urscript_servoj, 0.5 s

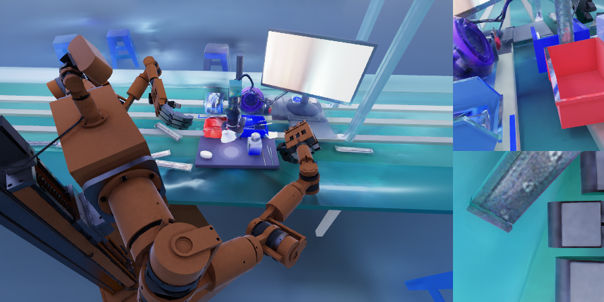R joints 154 -87 -114 -28 93 41 -113, 730 -162 24, 16 -53 -83, -99 -3 -17, 26, tips -134 -52 132, -143 -101 124, -99 -111 121, -78 -137 109. L joints -100 -53 -119 89 -113 -135 -33, 405 428 102, 93 2 -37, 14 -94 31, 121, tips -131 38 143, -217 178 106, -191 209 105, -162 233 93. Camera 9 -557 845, 40 56 -72, 82 -58 0
servoj([2.6941, -1.5241, -1.9975, -0.4905, 1.6146, 0.7164, -1.9710]) # right
rq_move(197) # right
set_thumb([-0.134, -0.052, 0.132]) # right
set_index([-0.143, -0.101, 0.124]) # right
set_middle([-0.099, -0.111, 0.121]) # right
set_ring([-0.078, -0.137, 0.109]) # right
servoj([-1.7410, -0.9171, -2.0833, 1.5571, -1.9666, -2.3631, -0.5717]) # left
rq_move(0) # left
set_thumb([-0.131, 0.038, 0.143]) # left
set_index([-0.217, 0.178, 0.106]) # left
set_middle([-0.191, 0.209, 0.105]) # left
set_ring([-0.162, 0.233, 0.093]) # left

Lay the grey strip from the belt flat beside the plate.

servoj([2.5295, -1.3875, -1.9971, -1.0492, 1.0462, 0.7136, -1.2217]) # right
rq_move(200) # right
set_index([-0.143, -0.101, 0.125]) # right
set_thumb([-0.131, 0.037, 0.143]) # left
set_middle([-0.191, 0.208, 0.106]) # left
set_ring([-0.161, 0.233, 0.093]) # left
